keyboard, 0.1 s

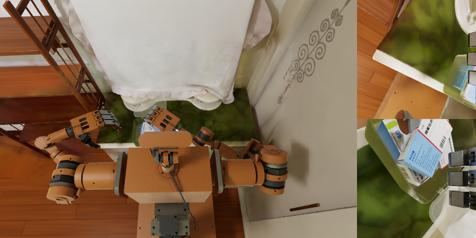R -149 1168 565, -1 100 0, 7 0 -100, 75, tips -130 -44 139, -178 -129 131, -155 -159 128, -129 -184 115. L -479 1119 488, -8 97 -21, 24 23 94, 115, tips -132 40 142, -207 171 112, -182 200 111, -151 224 101. Camera 1270, -1 87 48, 100 2 0

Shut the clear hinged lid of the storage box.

R> d1 r11 w2 x1 L> x1
